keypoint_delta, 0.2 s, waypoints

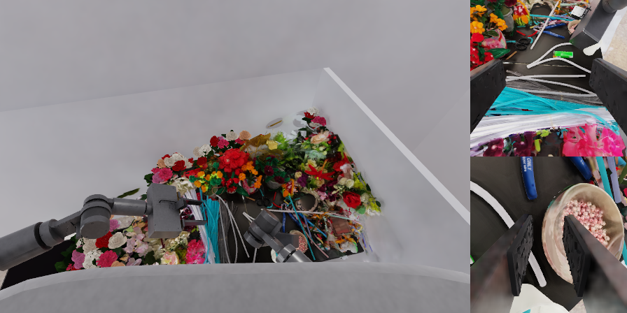R 183 922 336, 45 83 32, 88 -37 -28, 23. L -135 716 350, 76 61 22, 27 0 -96, 68. Base. Camera 970, -1 77 64, 100 2 0

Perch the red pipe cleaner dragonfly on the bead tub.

R496475498505498499497502502 L500500500500500500500500500 B500500500
